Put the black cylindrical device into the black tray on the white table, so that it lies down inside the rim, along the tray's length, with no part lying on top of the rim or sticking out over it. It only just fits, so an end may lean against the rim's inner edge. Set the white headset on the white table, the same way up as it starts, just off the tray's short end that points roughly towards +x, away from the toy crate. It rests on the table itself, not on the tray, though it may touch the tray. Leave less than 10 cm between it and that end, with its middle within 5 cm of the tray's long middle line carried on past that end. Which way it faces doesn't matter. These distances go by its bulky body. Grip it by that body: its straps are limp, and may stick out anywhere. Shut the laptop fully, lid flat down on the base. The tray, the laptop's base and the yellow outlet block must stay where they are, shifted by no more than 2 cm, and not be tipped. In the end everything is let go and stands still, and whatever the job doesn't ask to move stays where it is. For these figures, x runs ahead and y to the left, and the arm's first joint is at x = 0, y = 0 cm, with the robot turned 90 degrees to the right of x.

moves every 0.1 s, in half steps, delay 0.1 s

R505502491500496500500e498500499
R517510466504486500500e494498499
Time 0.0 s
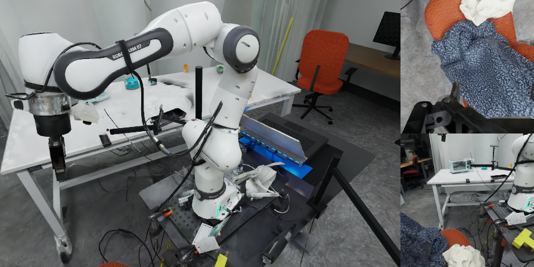C536 R406616360494596474550480416087e521547423

R540522426508470502500e487496495
R569536383514452503500e478494491
R602550348518434505500e472494485
R637562325522416509500e466492478
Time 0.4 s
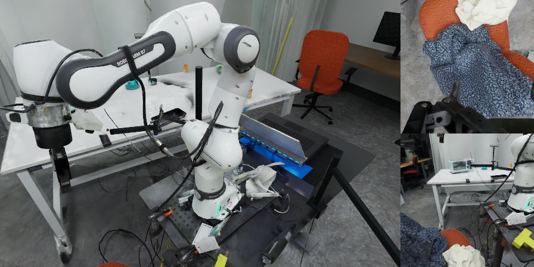C536 R414619348498597476562483423087e520547422

R673574315526400511500e464492473
R711584316527388514500e465492468
R652562378519418512500e476494477
R677566391518410514500e481494472
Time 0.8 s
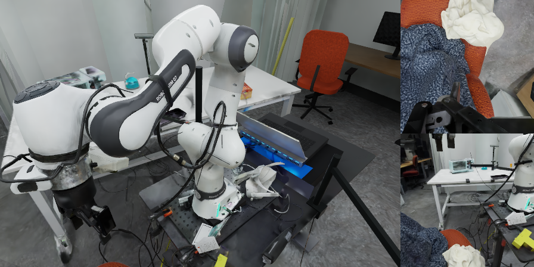C536 R447632316504600491594494466087e515546418

R715574405520394514500e484496469
R781590412523370516500e487496464
R715570439516402513500e492496471
R735576467517396515500e496498469
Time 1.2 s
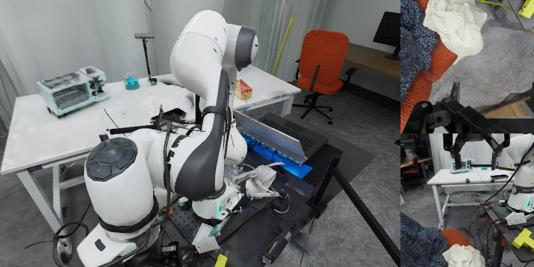C536 R485643303499600503598500519087e513545414

R750580502517382515500e503498468
R795592539520360517500e508498466
R721570539513396514500e508500475
R719572569513392514500e514500478
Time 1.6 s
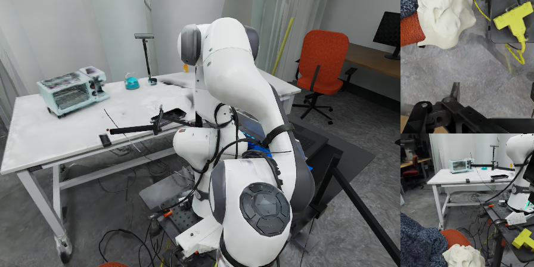C536 R527656306488599510570501572087e513545409

R709574600515382514500e519500480
R725582640517368515500e525502481
R664562611512402513500e520502488
R645560628512402513500e520502492
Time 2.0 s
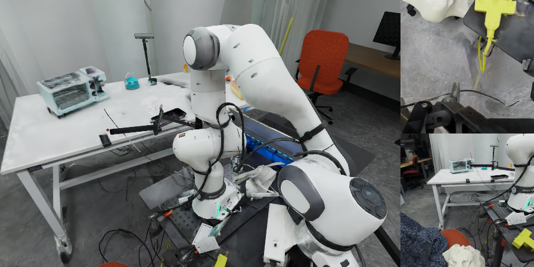C536 R560667326476597508518497598087e516545407

R624556640512398513500e521502495
R622562666513390514500e523502498
R608562679512392515500e526504502
R583554668511402514500e523504507
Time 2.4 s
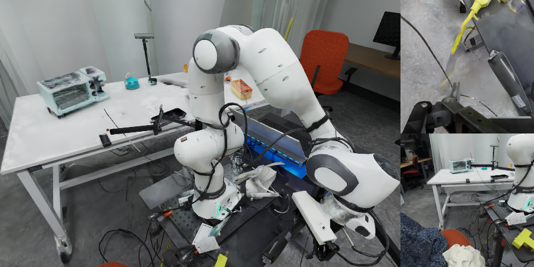C536 R577675347468595501474490596087e519545406

R556542636508418511500e519502507
R535532599507436508500e512502506
R520520557504456505500e508502502
R511512523504474502500e503500499
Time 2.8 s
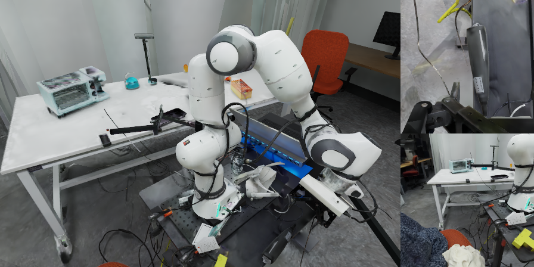C536 R587681370463592491439483577087e522546408

R506506501503486499500
R504504493501492498500
R503502490499494497500
R503502490
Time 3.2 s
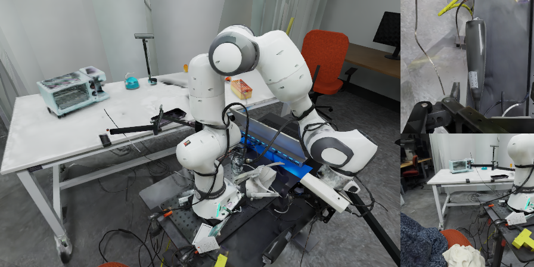C536 R587682373463592490434482573087e523546408

R503500490
R502500492
R501500494
hold
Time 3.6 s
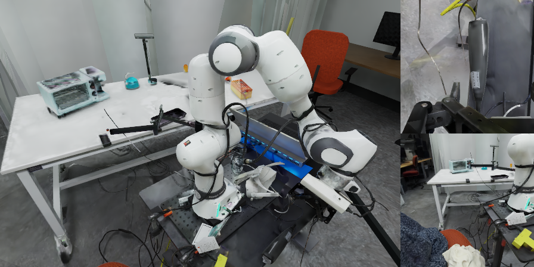C536 R588682372464593489433483572087e523546408

hold
hold
hold
R489518495
R481538488
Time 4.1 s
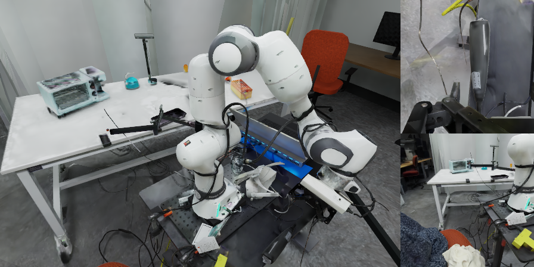C536 R588683371464593488432483571087e523546407

R471564483502502501494
R465582480502502501494
R465590480502506501495
R466594483502506501500
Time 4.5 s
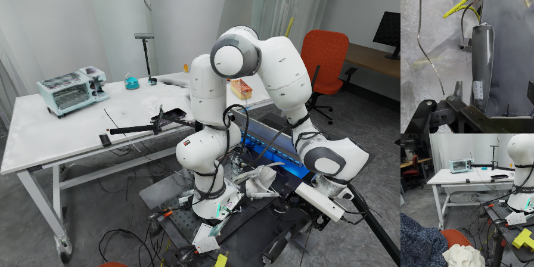C536 R582692368465593487430483570081e526546402

R469596486502508501500
R471594487502508501500
R482570495502508501500
R485564499502508501500
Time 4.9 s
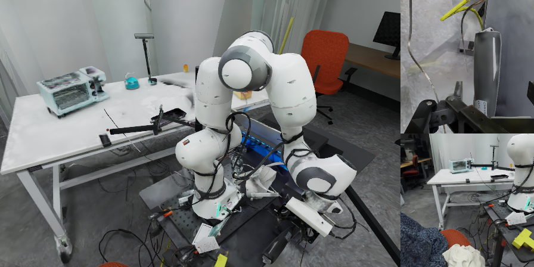C536 R577704365464592487430482570081e531549392

R489556499500508500500
R490552497498508499500
R490548497498508499500
R494538499500508500500
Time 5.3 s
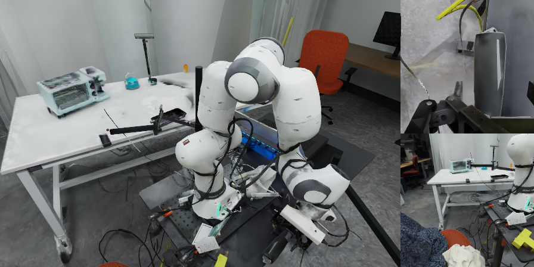C536 R575711364464592488431482570081e535552385

R496534500500506500500
R498528499498506499500
R501526498498506499500
R501524498498506499500
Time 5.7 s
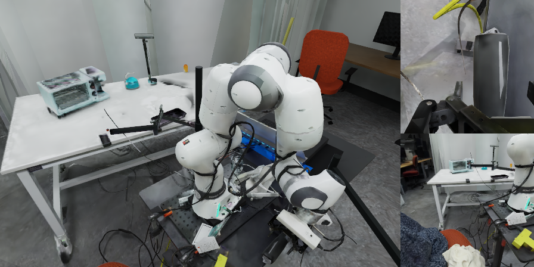C536 R572716364464593489431482570081e537554381

R501524498498506499500
R501524498497506501500
R503520499497506501500
R507514499497506501500
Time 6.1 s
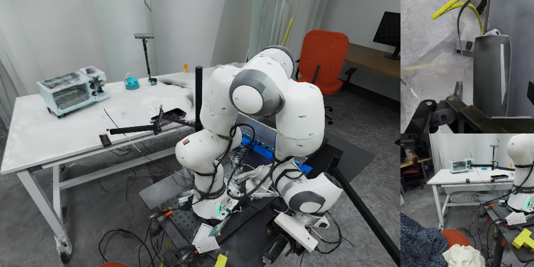C536 R571718364464592489431481570081e538555379

R511510501496506498500
R512506499496506498500
R512506499496506500500
R509504500496506500500
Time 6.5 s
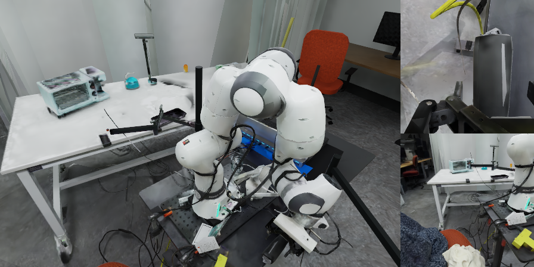C536 R571719364464593489431481570081e539556378

R509504500
R504504500
hold
hold
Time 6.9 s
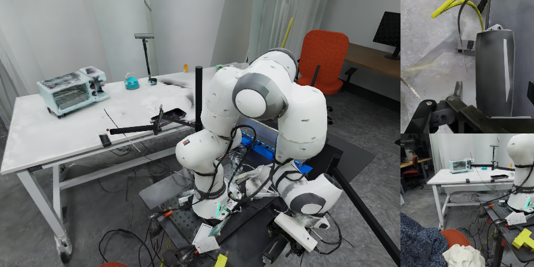C536 R573720364464593489433483572081e540556377

hold
R497498496
R498498499
R498496499
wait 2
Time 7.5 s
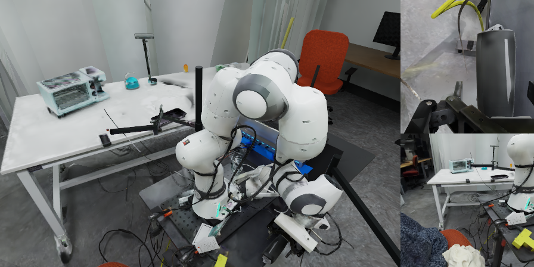C536 R572720364464593489433483572081e540557377

hold
hold
hold
R500498500500500500460
R500498500500500500460
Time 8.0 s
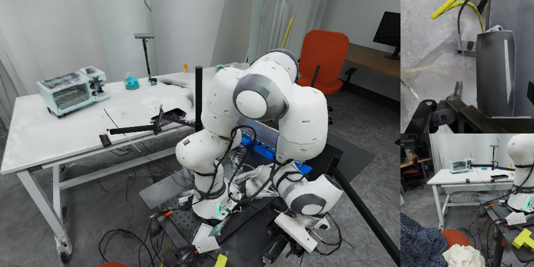C536 R572720364464592488433483572080e540557377

R500498500500500500460
R500498500500500500460
R500498500500500500460
R500498500500500500460
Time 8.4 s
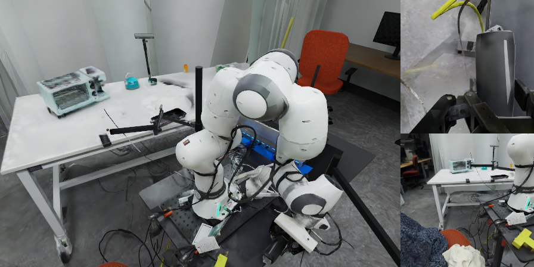C536 R572720364464592488433483572048e540557377

R500498500500500500460
R500498500500500500460
R500498500500500500460
hold
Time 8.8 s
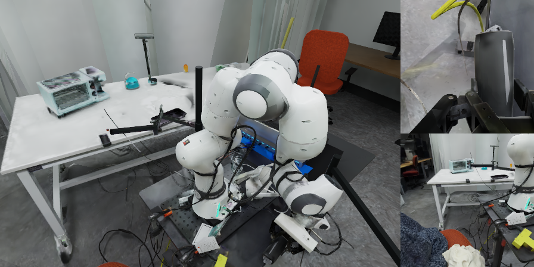C536 R572720364463592488433483572047e540556377

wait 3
R500476500
R500454500
R501418494
R497390487
R493372474
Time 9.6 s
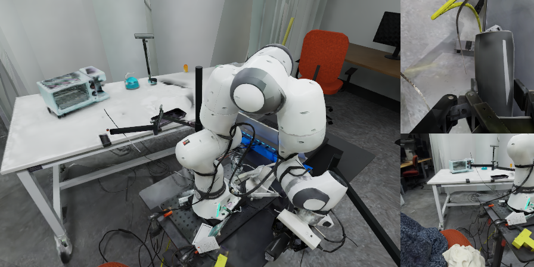C536 R574712364463592490434481573047e535553385

R490364463
R488364458
R490368454
R488408467
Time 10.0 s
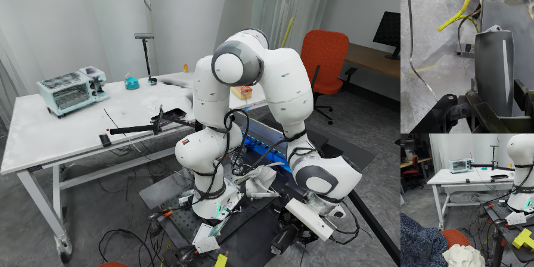C536 R575692359463592489434482573047e525547400

R491448478
R492480489
R493500496
R495506497
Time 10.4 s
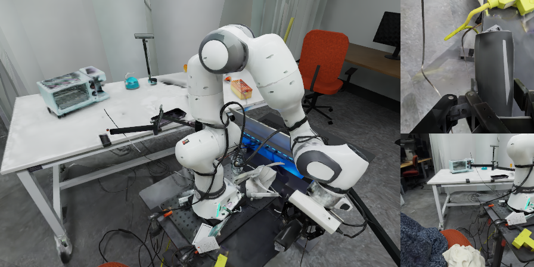C536 R574685357463592487433484573047e520545408

R496506498
R498504495
R500502496
R502502496
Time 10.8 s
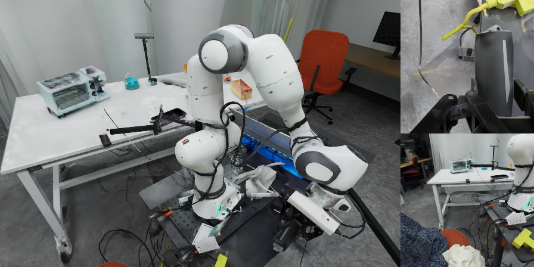C536 R573685357463592488433482572047e520545408

R504502497
R505502498
R505502498
R504502500
